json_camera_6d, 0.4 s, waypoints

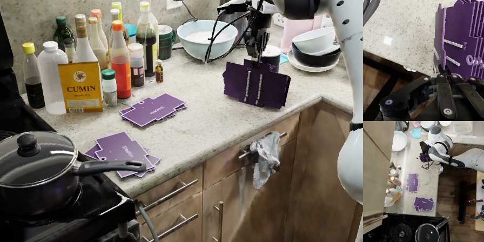R 214 -165 1416, -3 88 48, 49 -40 78, 3. Camera 764, 0 -84 -54
{"arm": {"position": [0.214, -0.165, 1.416], "rotation": [-0.874, -0.257, 0.413, 0.485, -0.402, 0.777], "gripper": 0.003}}

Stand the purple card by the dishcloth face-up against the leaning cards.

{"arm": {"position": [0.206, -0.150, 1.439], "rotation": [-0.869, -0.257, 0.423, 0.493, -0.373, 0.786], "gripper": 0.000}}
